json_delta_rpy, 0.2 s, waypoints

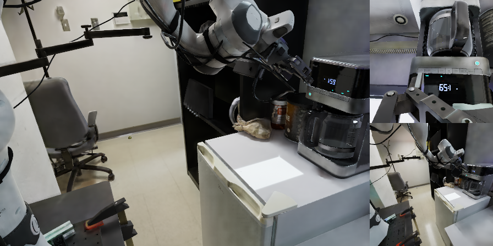R 768 119 319, 68 -16 -71, 16 98 -6, 88. Camera 203 -395 518, 33 85 -41, 92 -38 -7

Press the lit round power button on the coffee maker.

{"arm": {"position": {"x": 11.3, "y": 52.4, "z": -3.5}, "rotation": {"roll": 2.4, "pitch": -5.5, "yaw": 3.3}}}
